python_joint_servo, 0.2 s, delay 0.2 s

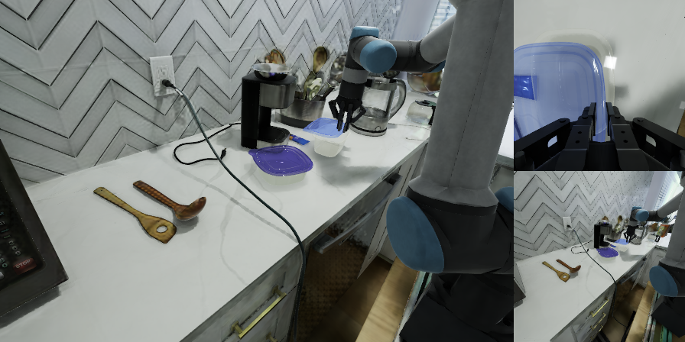R joints -224 -73 106 -123 -90 34, 492 -290 115, 0 -1 -100, -98 -20 0, 11. Camera 86 547 477, 58 -61 -54, -70 -71 5
arm.servo_j([-3.912, -1.277, 1.844, -2.142, -1.571, 0.597])
arm.gripper.move(0.011)

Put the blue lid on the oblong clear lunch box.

arm.servo_j([-3.911, -1.272, 1.840, -2.135, -1.572, 0.597])
arm.gripper.move(0.000)
